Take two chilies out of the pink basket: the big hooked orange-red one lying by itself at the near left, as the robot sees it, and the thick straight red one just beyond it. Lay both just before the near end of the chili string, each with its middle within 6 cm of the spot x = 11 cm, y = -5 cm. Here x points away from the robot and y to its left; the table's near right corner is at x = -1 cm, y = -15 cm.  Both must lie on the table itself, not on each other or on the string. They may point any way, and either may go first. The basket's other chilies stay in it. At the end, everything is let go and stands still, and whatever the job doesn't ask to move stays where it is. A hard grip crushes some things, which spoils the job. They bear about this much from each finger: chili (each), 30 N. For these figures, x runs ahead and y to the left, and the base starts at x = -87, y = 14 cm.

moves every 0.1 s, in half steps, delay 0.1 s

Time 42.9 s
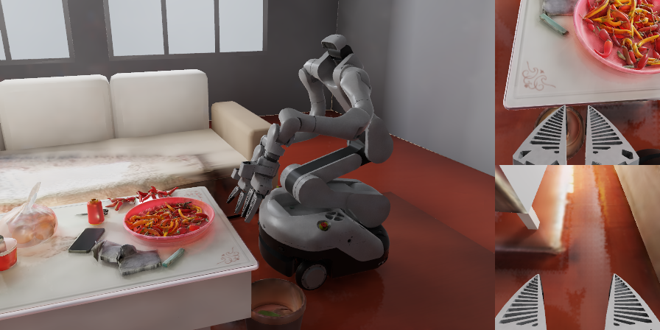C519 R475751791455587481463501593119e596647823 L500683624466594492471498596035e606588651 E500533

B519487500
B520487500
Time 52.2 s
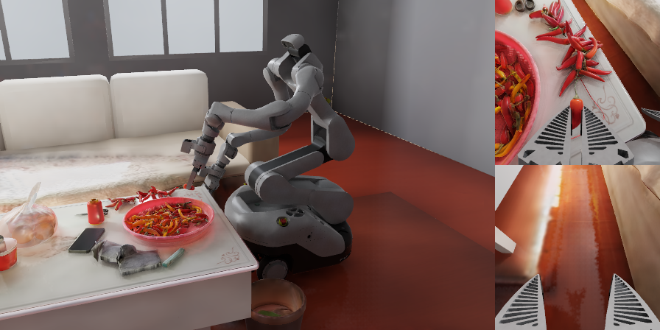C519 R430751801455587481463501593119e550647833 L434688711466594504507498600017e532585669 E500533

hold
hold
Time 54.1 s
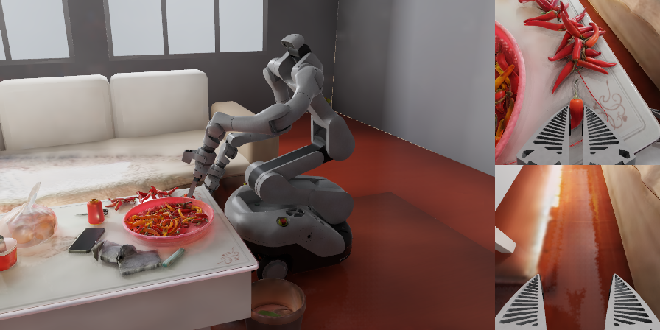C519 R430751801455587481463501593119e550647833 L434700712465594504507498600026e531588671 E500533

hold
hold
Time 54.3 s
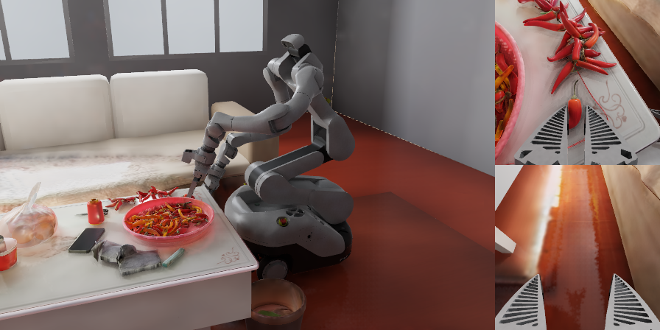C519 R430751801455587481463501593119e550647833 L434700712465594505508498600030e531588671 E500533

L503504499
L501470498
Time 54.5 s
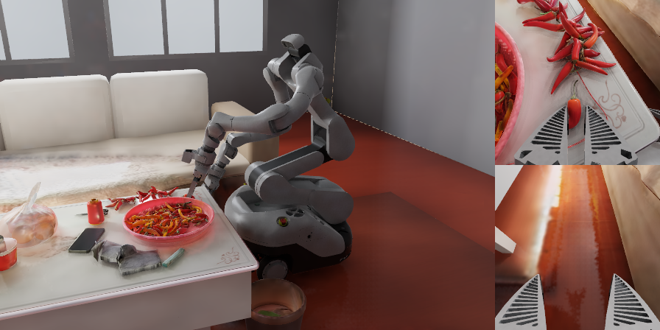C519 R430751801455587481463501593119e550647833 L434700712465594505508498600030e531588671 E500533

L501436498
L494410481
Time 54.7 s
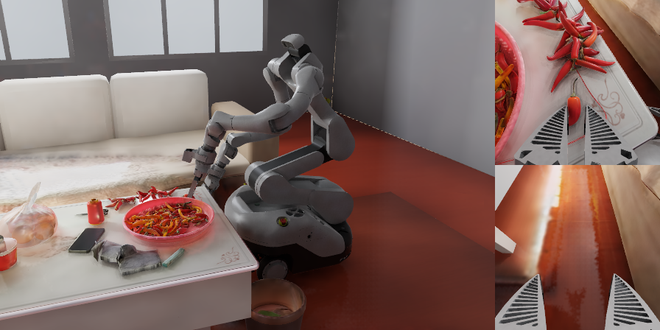C519 R430751801455587481463501593119e550647833 L435697712466594505508498600030e531587671 E500533

L496408464
L496410447
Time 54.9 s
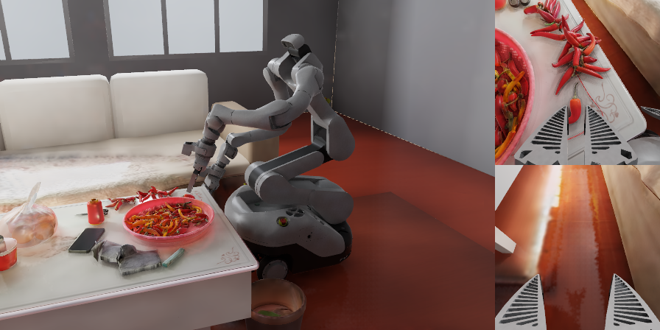C519 R430751801455587481463501593119e550647833 L435689711466594505508498600030e532583669 E500533

L495412438e521430478
L496444460e511450487
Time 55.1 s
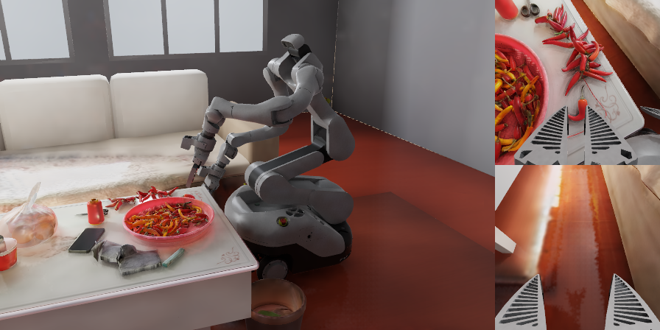C519 R430751801455587481463501593119e550647833 L436681706466594505508498600030e534578667 E500533

L490468481
L496490500
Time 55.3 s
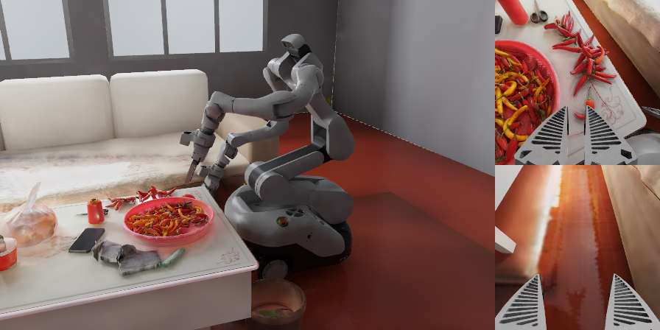C519 R430751801455587481463501593119e550647833 L435677702466594504508499600030e535573666 E500533

L499496502
L499496502
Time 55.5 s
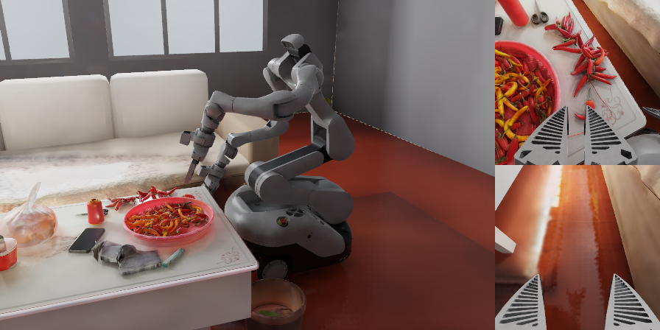C519 R430751801455587481463501593119e550647833 L435676702465594504508498600030e535573666 E500533

L499496502
L499496502
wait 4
L499504497503496499500e497498501
L494512487505484498500e495494502
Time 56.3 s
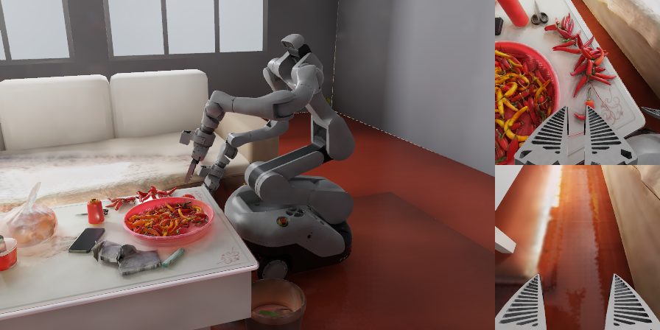C519 R430751801455587481463501593119e550647833 L435676702466594505508498600030e535573666 E500533

L484524464508468496500e490488505
L474530433508452496500e485480507
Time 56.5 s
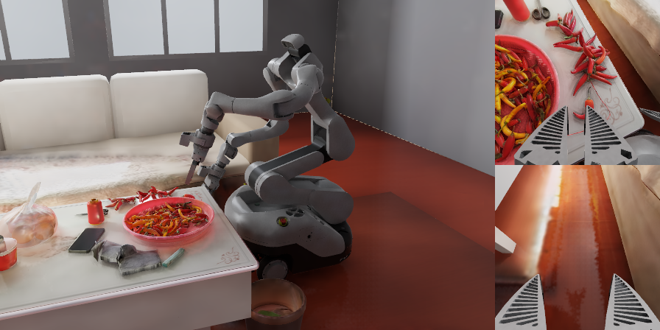C519 R430751801455587481463501593119e550647833 L435678701467594505501495600030e535572666 E500533

L472532398508438496500e485474507
L473528360503428499500e485470507
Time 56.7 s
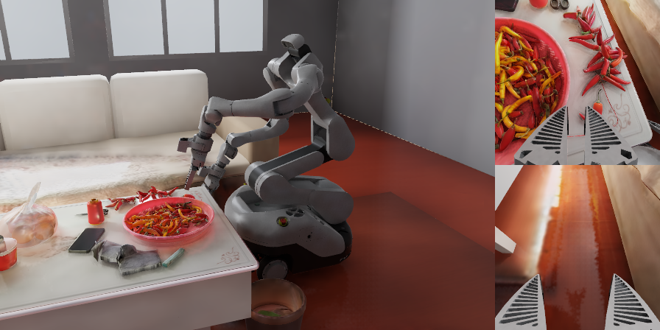C519 R430751801455587481463501593119e550647833 L435683694469595503483492598030e533570667 E500533

L484522321496420500500e486470508
L499512297491418501500e489470507
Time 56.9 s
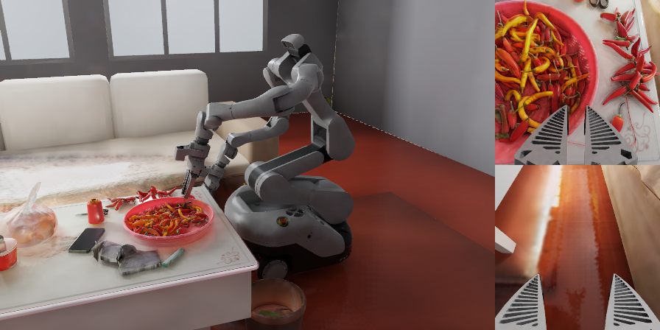C519 R430751801455587481463501593119e550647833 L435687680471596496458491590030e532568667 E500533

L514500292487422501500e491472507
L526488305484432503500e493476506
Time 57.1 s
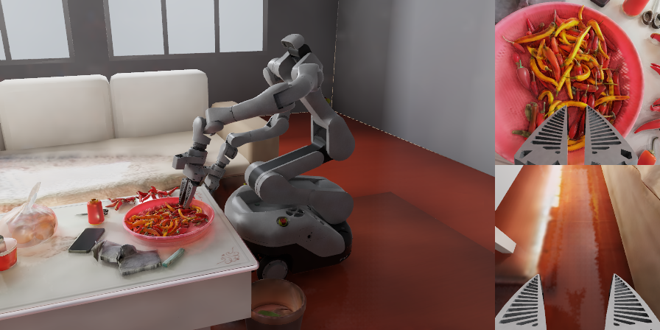C519 R430751801455587481463501593119e550647833 L438690660475596486435494575030e531565668 E500533

L528482344486446503500e497480503
L521484399490466503500e499486502
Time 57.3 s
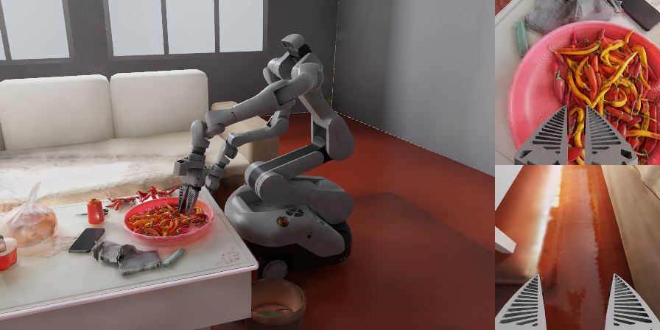C519 R430751801455587481463501593119e550647833 L442689643479595476420497559030e530563668 E500533

L509490454495486502500e499492502
L501496485
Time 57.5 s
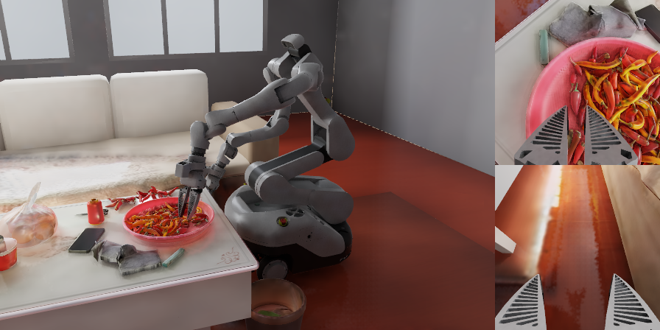C519 R430751801455587481463501593119e550647833 L444688635481594472414498552030e530562668 E500533

L500498496
L501500498
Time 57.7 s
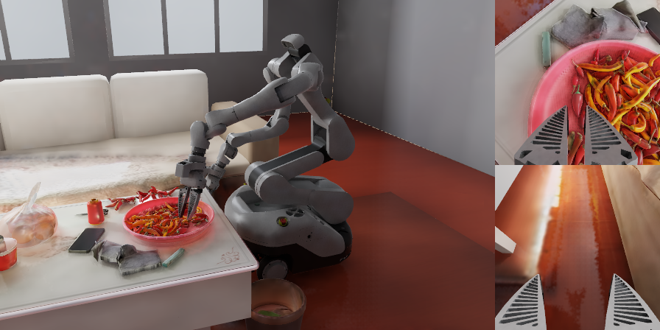C519 R430751801455587481463501593119e550647833 L444687634480594471414498551030e530562668 E500533

hold
L501500496
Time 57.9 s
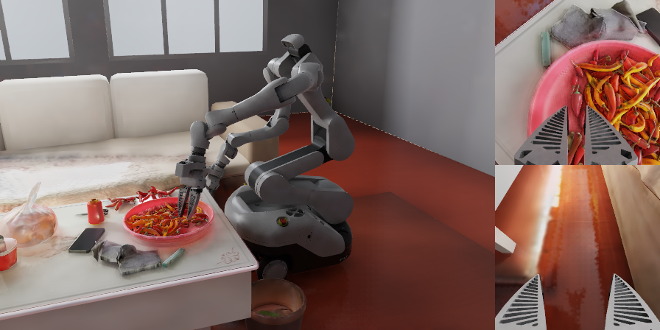C519 R430751801455587481463501593119e550647833 L443687634480594471414498551030e530561668 E500533

hold
hold
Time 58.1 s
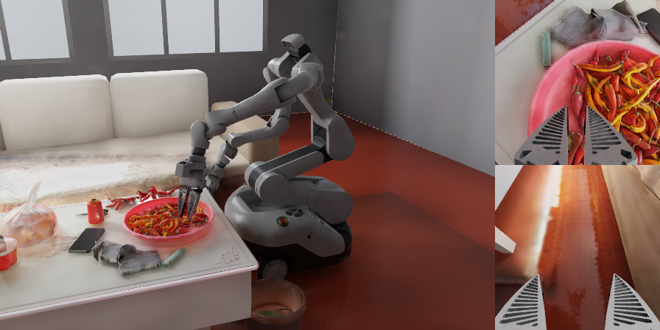C519 R430751801455587481463501593119e550647833 L444687634480594471414498551030e530561669 E500533

L496510492500504500500
L492520488500510500500
L496520492499510497500
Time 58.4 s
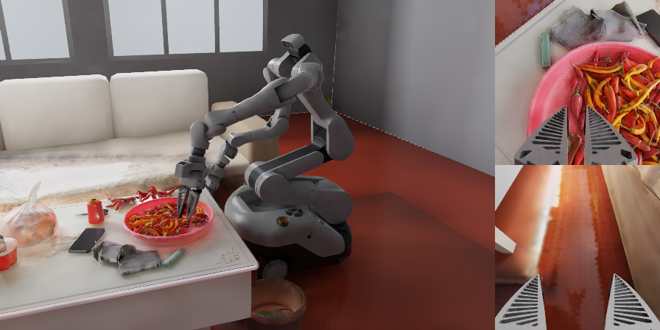C519 R430751801455587481463501593119e550647833 L443688633479594471415497552030e530562669 E500533

L498522493499508497500
L495526492499508497500
